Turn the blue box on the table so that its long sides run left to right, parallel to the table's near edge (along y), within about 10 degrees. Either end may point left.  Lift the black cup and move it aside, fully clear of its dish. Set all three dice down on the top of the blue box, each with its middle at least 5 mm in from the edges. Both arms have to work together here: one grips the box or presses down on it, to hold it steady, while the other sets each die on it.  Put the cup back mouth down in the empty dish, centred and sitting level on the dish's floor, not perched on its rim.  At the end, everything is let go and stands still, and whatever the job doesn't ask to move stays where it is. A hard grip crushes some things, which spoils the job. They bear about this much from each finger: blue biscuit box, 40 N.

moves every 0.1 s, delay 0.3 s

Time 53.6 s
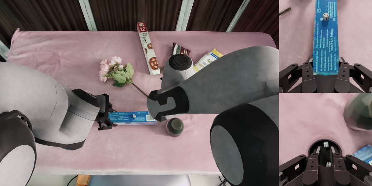C566 R528712334500600500443500418020e547561264 L468714315550586502503500400043e438560260

R503506496
R503506496
R501505497
R501505498
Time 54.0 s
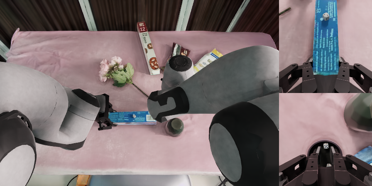C566 R528713333500600500443500418020e547561264 L468714315550586502503500400043e438560260

R500504498
R500504498
R500504498
R500504499
R500503500
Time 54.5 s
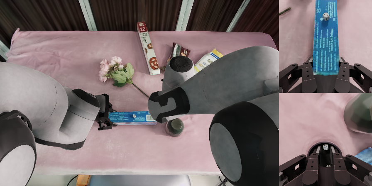C566 R529713333500600500443500418020e547561264 L468714315550586502503500400043e438560260

hold
hold
hold
hold
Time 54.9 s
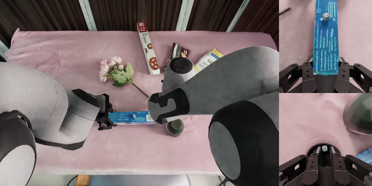C566 R529714332500600500443500418020e547562265 L468714315550586502503500400043e438560260

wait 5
R501500501499500500480
R501502501499500500480
R501502500499500500483
R500502499499499500491
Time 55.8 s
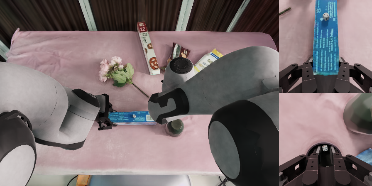C566 R529714332500600500443500418019e547562265 L468714315550586502503500400043e438560260

R500501499499499500490
R500501499499499500490
R498497499
R497493499
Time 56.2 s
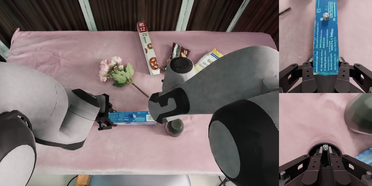C566 R529714333500600500443500418010e547562265 L468714315550586502503500400043e438560260

R497483499
R497473498
R493459494499493500490
R488447490499486500490
R478448482499481500490
R469454475499479500490
R474468474499484500490
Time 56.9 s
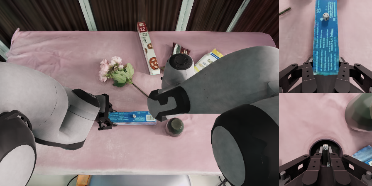C566 R528709334500600500447501416010e547560262 L468714315550586502503500400043e438560260

R470479469498484500490
R468486467498482500490
R473490471498485501490
R469490470498484501490
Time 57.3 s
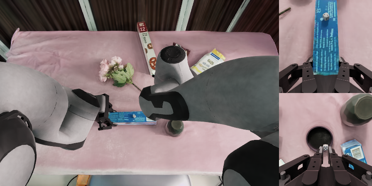C566 R520698332501600501464502407010e547555253 L468714315550586502503500400043e438560260

R466489469498483500490
R473489472498486500490
R472494472498485500490
R475498473498485500490
